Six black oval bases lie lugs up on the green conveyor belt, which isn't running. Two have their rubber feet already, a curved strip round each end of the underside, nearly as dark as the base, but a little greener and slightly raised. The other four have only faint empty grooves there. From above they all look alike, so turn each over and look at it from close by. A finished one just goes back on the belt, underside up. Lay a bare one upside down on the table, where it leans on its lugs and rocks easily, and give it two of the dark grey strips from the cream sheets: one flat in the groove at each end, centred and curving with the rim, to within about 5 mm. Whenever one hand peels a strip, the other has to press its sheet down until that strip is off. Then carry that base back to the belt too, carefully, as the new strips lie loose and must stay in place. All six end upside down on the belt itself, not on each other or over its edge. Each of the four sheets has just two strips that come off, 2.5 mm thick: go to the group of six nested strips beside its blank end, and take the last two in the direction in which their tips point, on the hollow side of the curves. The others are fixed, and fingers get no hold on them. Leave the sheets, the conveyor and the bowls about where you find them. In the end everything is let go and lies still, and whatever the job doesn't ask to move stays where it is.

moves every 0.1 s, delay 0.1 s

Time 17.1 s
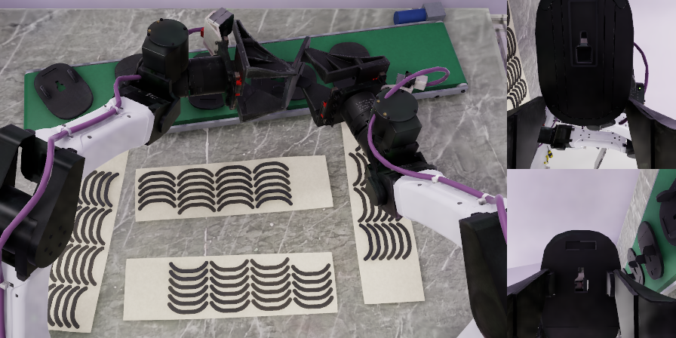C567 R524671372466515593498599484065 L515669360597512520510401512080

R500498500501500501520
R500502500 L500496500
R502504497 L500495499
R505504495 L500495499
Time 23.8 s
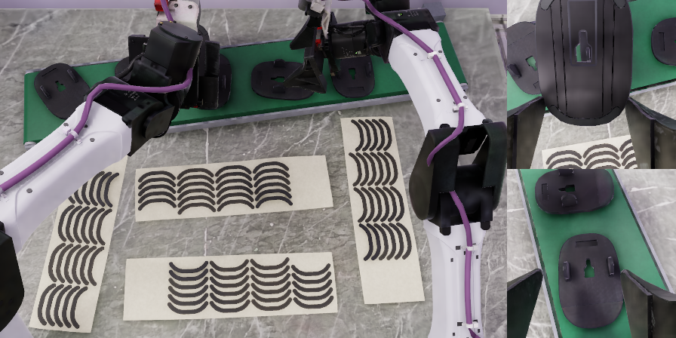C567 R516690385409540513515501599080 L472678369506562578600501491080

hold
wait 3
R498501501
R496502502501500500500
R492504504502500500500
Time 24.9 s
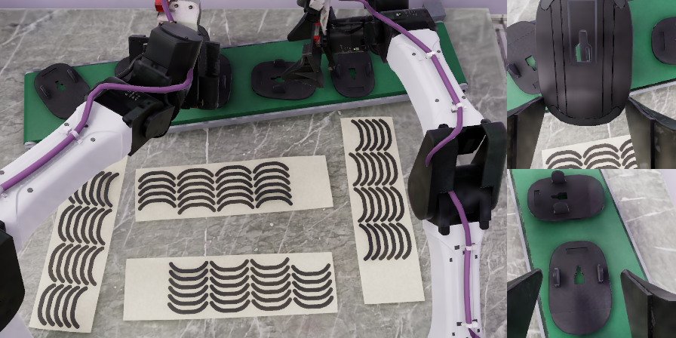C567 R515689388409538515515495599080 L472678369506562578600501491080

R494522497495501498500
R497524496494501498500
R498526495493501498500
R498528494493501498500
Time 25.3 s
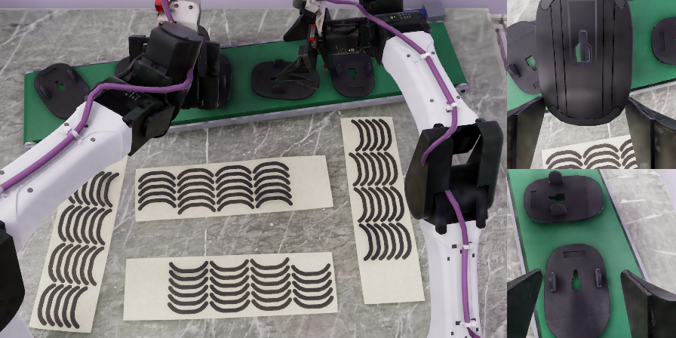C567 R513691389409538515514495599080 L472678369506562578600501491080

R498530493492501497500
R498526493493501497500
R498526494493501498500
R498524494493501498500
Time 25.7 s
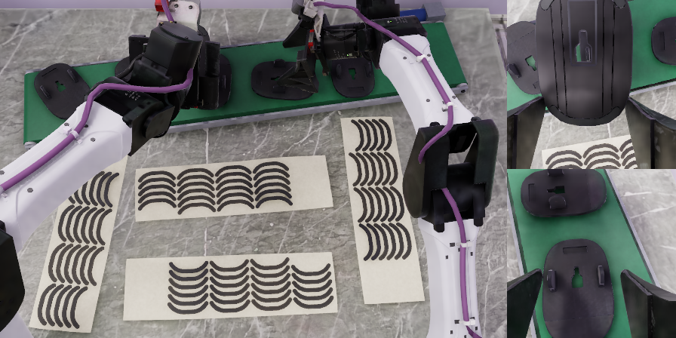C567 R513695389409538514514497599080 L472678369506562578600501491080

R498523494494501498500
R498524493494501498500
R498524493494501498500
R498523493495501498500
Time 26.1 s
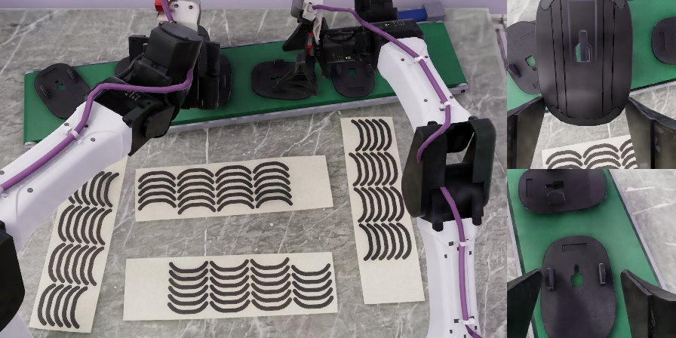C567 R513698389409538514515498599080 L472678369506562578600501491080

R498522494495500498500
R498521494495500498500
R498519494496500498500
R498514494496501498500
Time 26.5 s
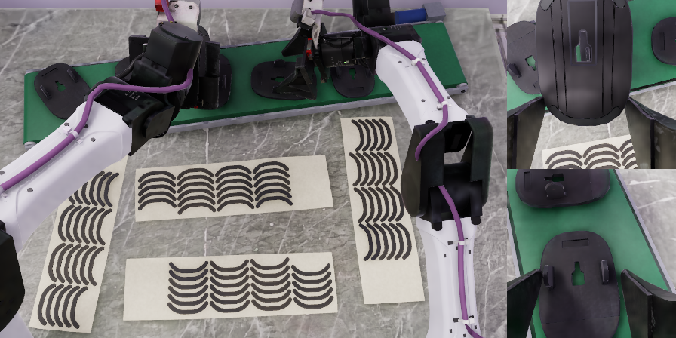C567 R513701388409539513515500599080 L472678369506562578600501491080

R498510495497500498500
R498510494497500498500
R498510494497500498500
R498510494497501498500
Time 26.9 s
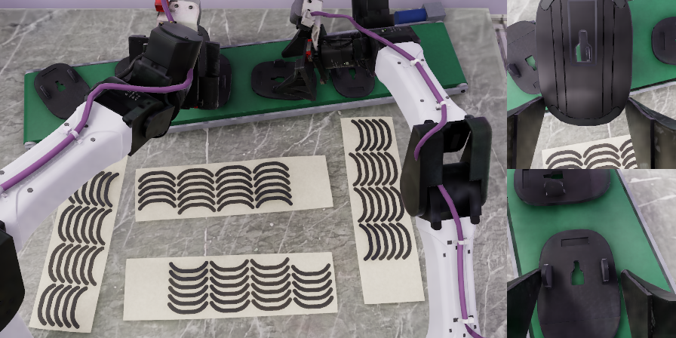C567 R513702388409539513515500599080 L472678369506562578600501491080

R498509495497501498500
R499505498
R500503498498501498500
R500503498498501498500
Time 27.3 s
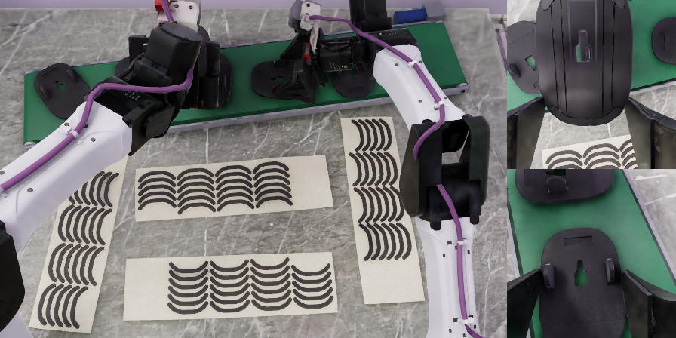C567 R512703387409539513514501599080 L472678369506562578600501491080

R500503498498501498500
R500503498498501498500
R500503498
R500503498498501498470
R500502499498501498470
R500502497498500499478
R501502498498500500485
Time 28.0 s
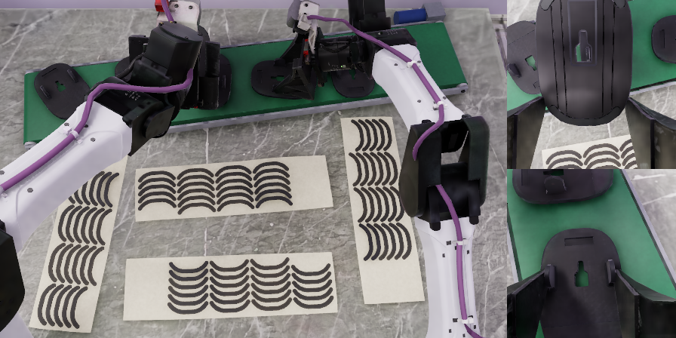C567 R512703388409540513515500599065 L472678369506562578600501491080

R501502498498500500485
R501502498498500500485
R501497498499500500490
R501493498
R501481499502500500490
R501468499505500501490
R501454499508500502490
R501440500511500503490
R500440504513499504490
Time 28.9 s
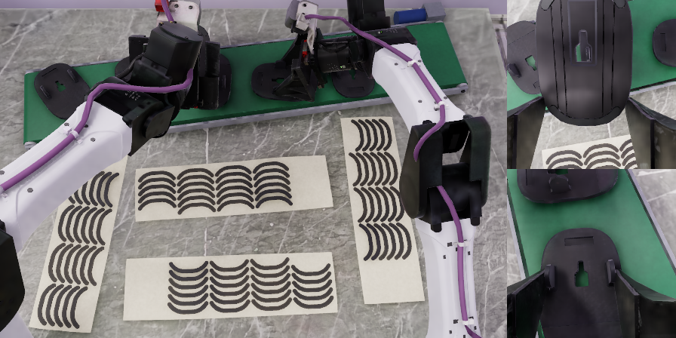C567 R512702386410542513516503599065 L472678369506562578600501491080

R501432508515500507490
R503430509514501508490
R508431508509505511490
R512431508506508514490
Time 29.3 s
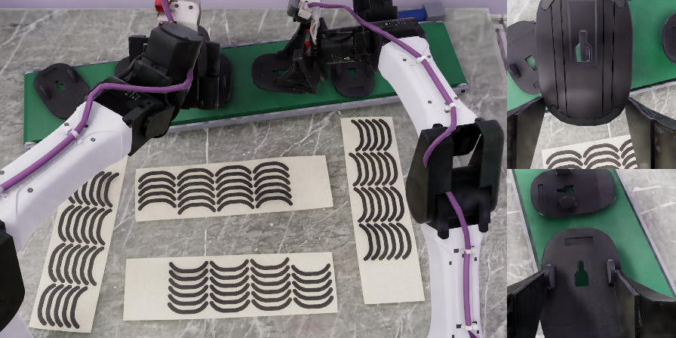C567 R512692385410541516518501598065 L472678369506562578600501491080

R517436507501511517490
R520438509498513520490
R524441511497514522490
R525442511497515522490
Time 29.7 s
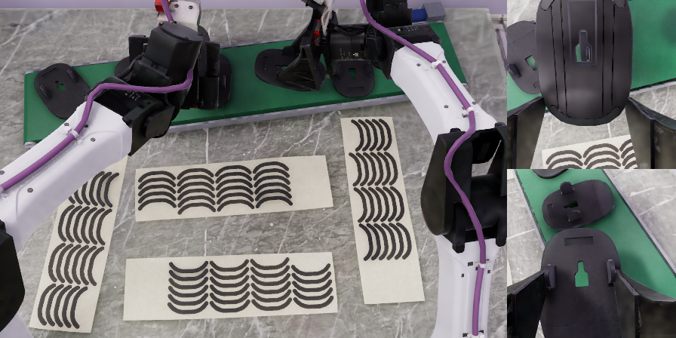C567 R515686383410536523530515594065 L472678369506562578600501491080

R524442509497514522490
R522441508498514522490
R523441508499514522490
R524443507499514521490
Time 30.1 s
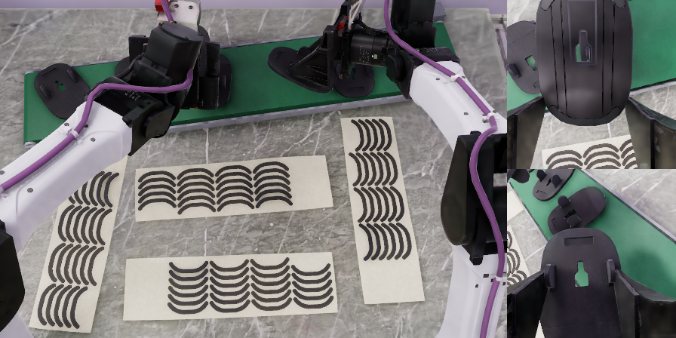C567 R520682382410527535543538582065 L472678369506562578600502491080

R526445507499515520490
R527446508499516519490
R528448507499516518490
R528448507499517518490
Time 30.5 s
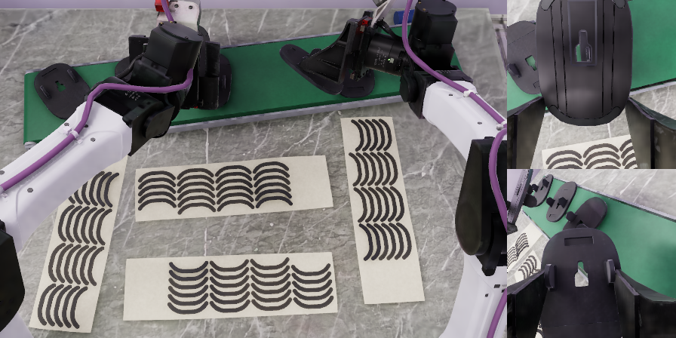C567 R526679381413519546548559565065 L472678369506562578600502491080

R529450506499517518490 L507501503
R529452506498517517490 L514503505
R528453506500516515490 L527505511
R526455506501515514490 L539505515
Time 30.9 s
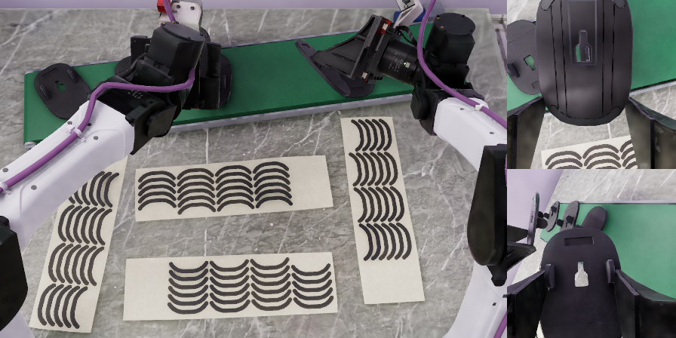C567 R531676381420516557547576545065 L473680370506563577600502491080

R524457505503513512490 L544502517503499498490
R523458504504512511490 L544501517503498498490
R523460504505511510490 L541501517503496498490
R524460504505511509490 L542500519503496498490
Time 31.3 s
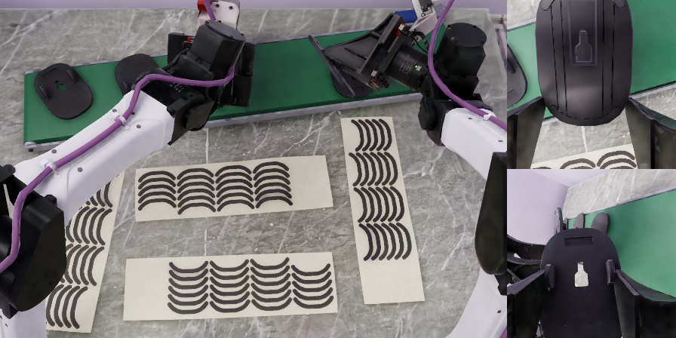C567 R535675380425516565542586528065 L486684374508563577599503488080

R521460505508509507490 L532500513503496498490
R522461504508510507490 L532502512502496499490
R522462503507510508490 L532503512502496499490
R524463502505511508490 L539503517503496498490
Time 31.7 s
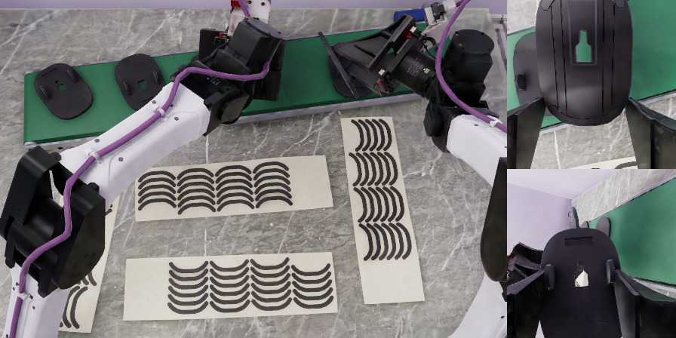C567 R539674380431517570537591515065 L498686379508562578599502488080

R521462504508509506490 L530503510502496499490
R524462504506511508490 L526512506501496499490
R525464502503513509490 L522518506500496500490
R523466502504511508490 L516512507501496499490
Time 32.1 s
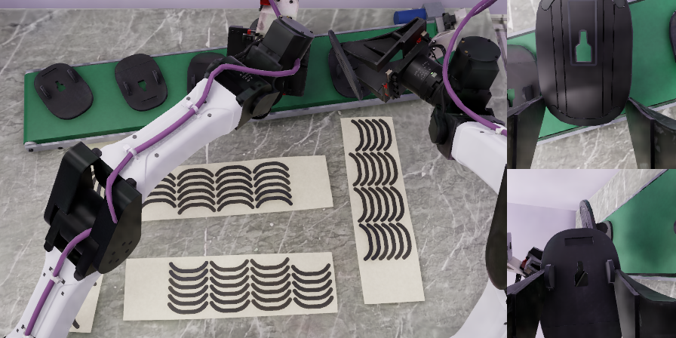C567 R542674379436519575531595503065 L508690383508561578599502488080

R525466503504512508490 L510518504501496499490
R524467503503512509490 L503519498501497499490
R523470501502511508490 L502515499502497499490
R525472501501512509490 L503516500503497498490
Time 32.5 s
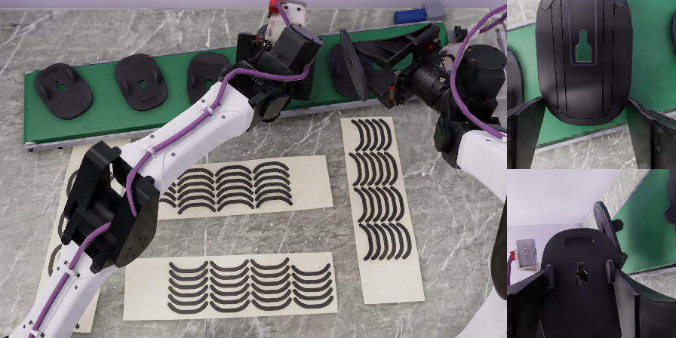C567 R546674379442521579523597492065 L511696384507562578599502489080

R526472502501512509490 L505509502504497497490
R525474502501512508490 L506508503504497497490
R523475502502510507490 L505506502504497498490
R521474502504509506490 L504504502504497498490
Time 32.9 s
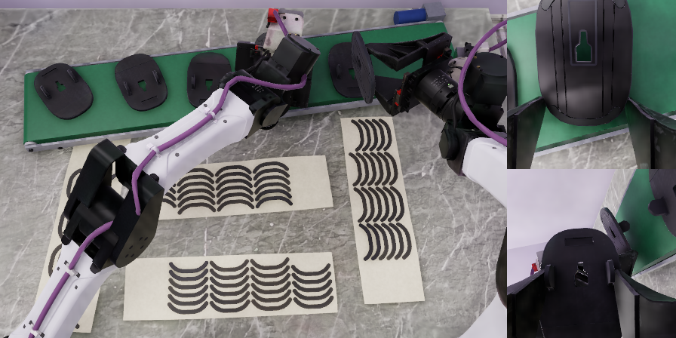C567 R550675378450526583511597477065 L510701384507563578599503489080

R519474502505508505490 L504505500503497498490
R519474502505508505490 L503505500502497499490
R518473503506507504490 L504503500502497498490
R518473503507506503490 L504502500502497498490
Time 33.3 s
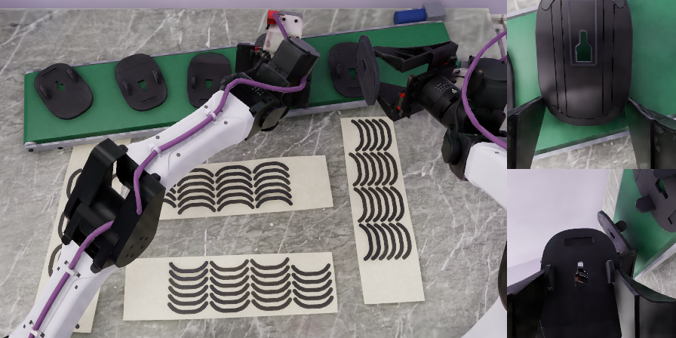C567 R553677377455530584503595468065 L510702384507562578599503489080

R516471504509505502490 L504502500502497498490
R514470504511503500490 L504501500502497499490
R512469504512502499490 L504501500502498499490
R511468504513501498490 L504501500502498499490
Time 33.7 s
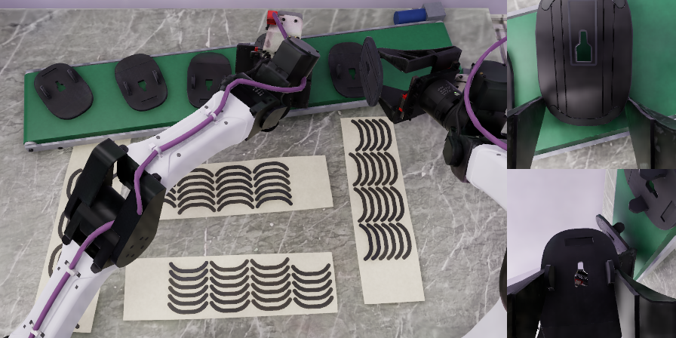C567 R554678377457532584499593464065 L510702384507562578599502490079

R511468504513501498490 L503500500
R511467504514501498490
R509469504513501498490
R505475504512500498490 L498501500
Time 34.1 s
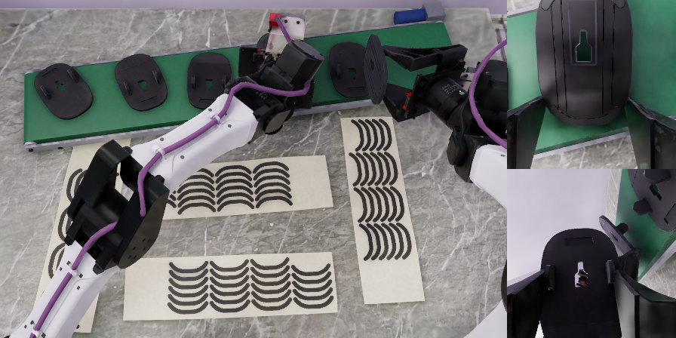C567 R556675377458530586498594466065 L512702384506560580600501491079

R501484504509499499490 L498501499
R499492503506499499490
R499497502503499499490
hold
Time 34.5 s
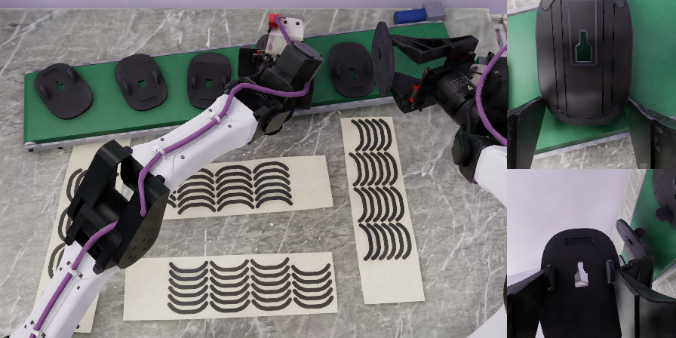C567 R558670378459523588499597474065 L512703384506560580600501492079

R499503500
R499503500
R499504500
R499503500
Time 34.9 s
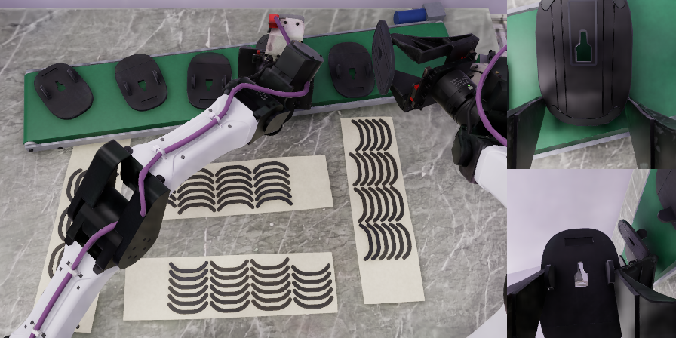C567 R557669378459522589500597476065 L512703384506560579600501492079

R500503500
R500503501
R500503501
R500503501
R500503501
R500503501
R500503501
hold
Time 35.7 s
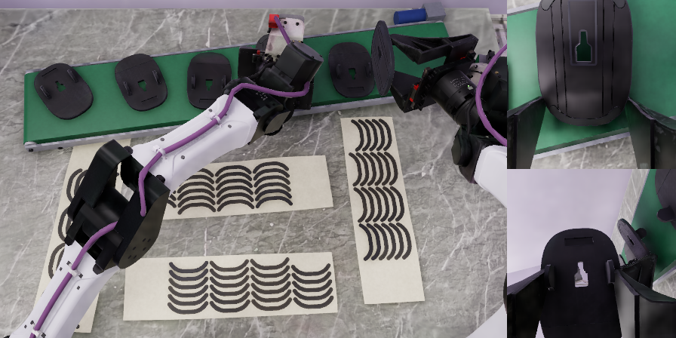C567 R557670378459523588500597475065 L512703384506560579600501492079

hold
hold
hold
hold
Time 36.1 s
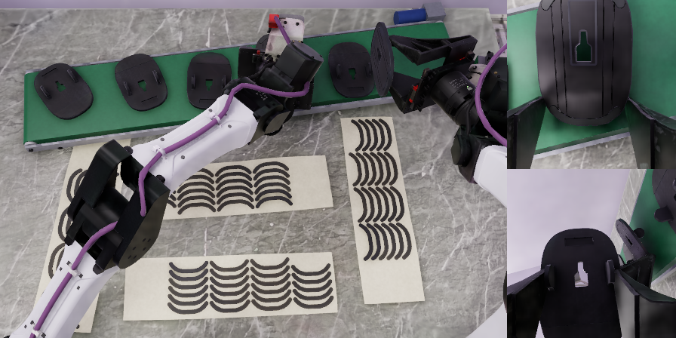C567 R557671378459523588500597474065 L512703384506560579600501492079

L500502500
L499504500
L499509499499500501490
R500498500 L499512500498500501490
L500513500
L499516500498500502490
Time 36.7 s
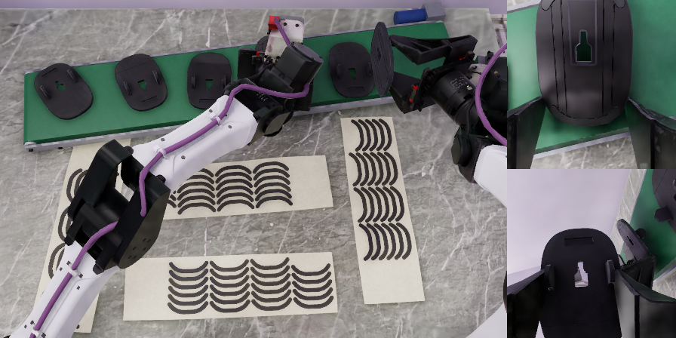C567 R557670378459523588500597474065 L511704383506561579600502492079

L500515499498500502508
L499515499
L499515500498500502514
L499515500498500502506
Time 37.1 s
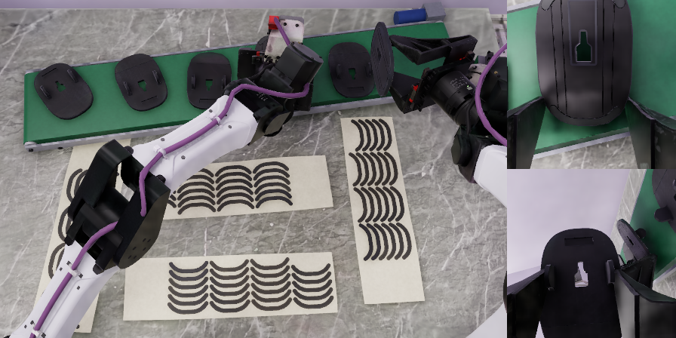C567 R557670378459523588500597474065 L511704383506561579600502492080

L499515500498500502505
L499515500
L499511500
L500504500499500500500
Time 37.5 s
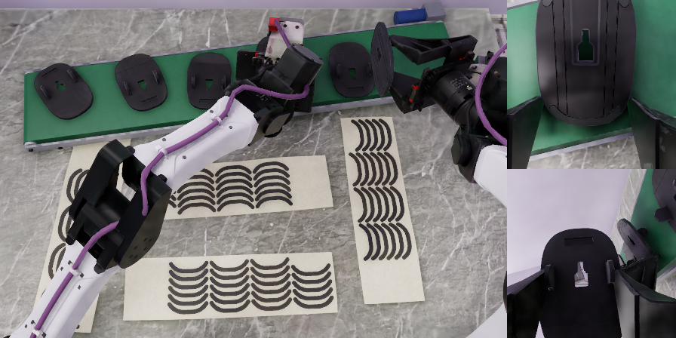C567 R557670378459523588500597474065 L511705383505561579600502492085

L500497501500500499500
L501489501501500499500
L502476502503500497500
L502462502505500495500
L502448502507500493500
L502433502509500491500
L502432502509500491500
L502427499509500487500
L501431496507501485500
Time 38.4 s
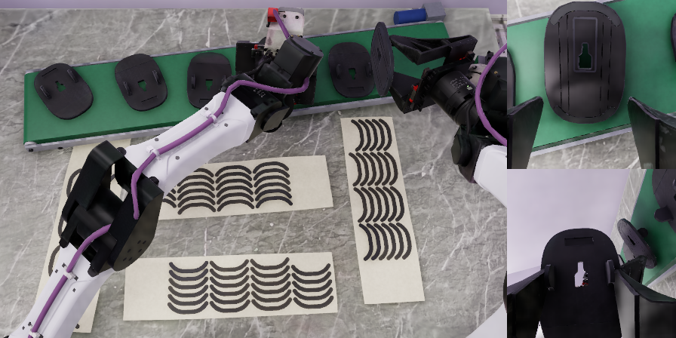C567 R557670378459523588500597474065 L512696384507558581600499492085

L502441491504501479500
L503447488502502474500
L504455486500502470500
L507459486498502467500
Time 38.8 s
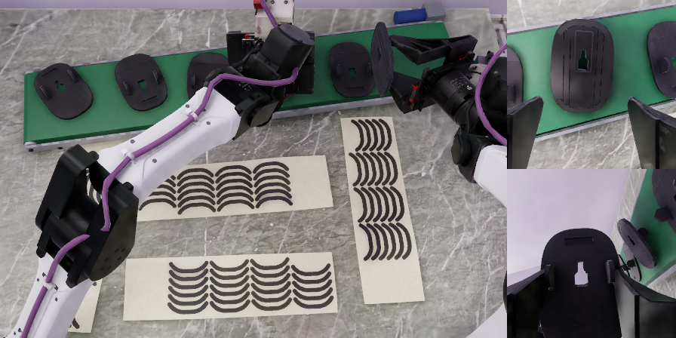C567 R557670378459523588500597474065 L510686381514556582599486492085

L510461485498502464500
L512462484497503463500
L512462483497503462500
L513459483498503462500
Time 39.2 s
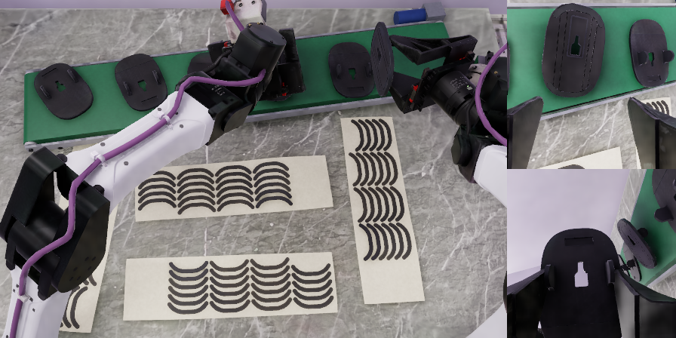C567 R557670378459523588500597474065 L509685377527557578592461496085

R498499500 L513458483499503462500
R495499499 L513457483499504462500
R488499498500499500490 L513456483499504461500
R482499496500498500490 L513456483499504461500
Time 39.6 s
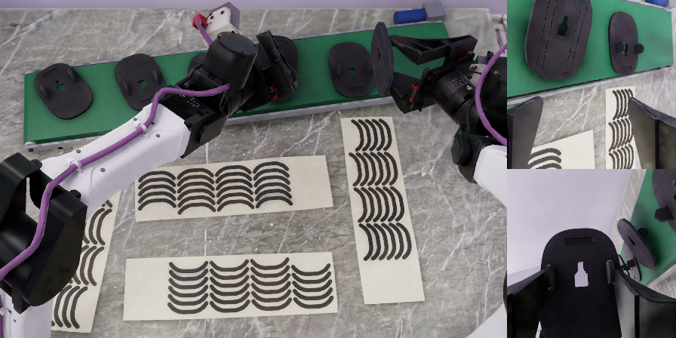C567 R557670378459523588500597474065 L509683372541553574578437501085

R472499494500497500490 L512455483499504461500
R467499493500496501490 L512454482499504462500
R466500492500496501490 L511454482500504462500
R467501491500497501490 L510453481500504462500
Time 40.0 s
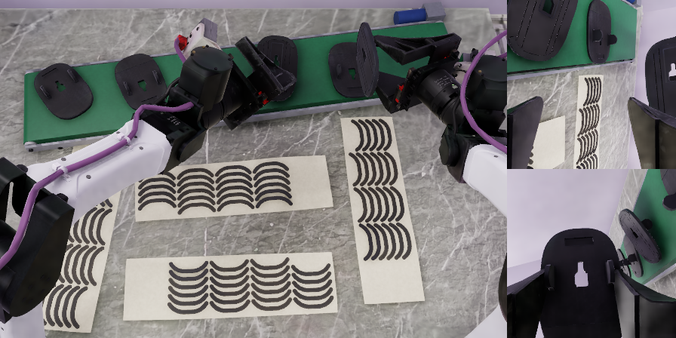C567 R550670377455523586501597475065 L510682367554545571557418508085

R469501492500498501490 L509453481500504462500
R472501492500498501490 L509454482501504464500
R479500493 L508454486503504470500
R483501494500499500490 L508454487504504473500
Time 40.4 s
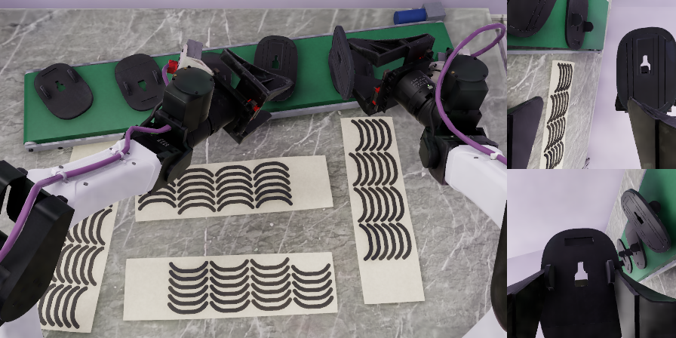C567 R540670376451524584502597474065 L511681363564534569532407516085

R486501494 L508456489504504476500
R486501494 L507461489504504479500
R487501494500499501490 L507465489504505482500
R488501495 L508470489503505484500
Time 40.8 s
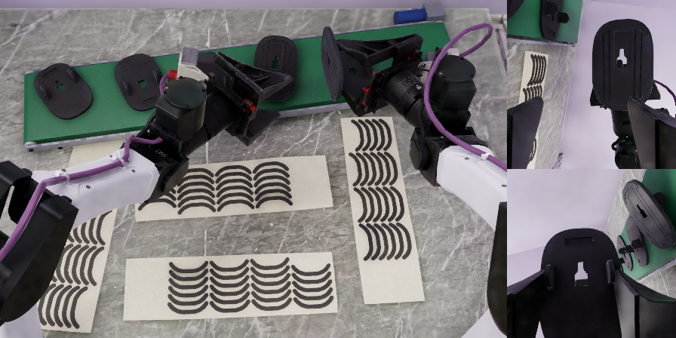C567 R536670375451524584503597474065 L512676362569523569515403517085

R490501495 L509474489502504485500
R492501496 L509479490502504488500
R494501496 L510484490502504490500
R496501496 L512488491502504493500
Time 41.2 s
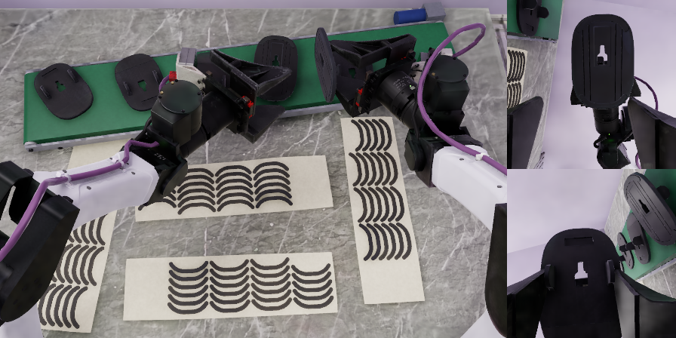C567 R533670375450524583503597474065 L512672361570515569505402517085

R497501497 L511492491502505495500
R497501496 L509495492501504497500
R497501496 L507494493502504497500
R497501496 L507492493502504497500
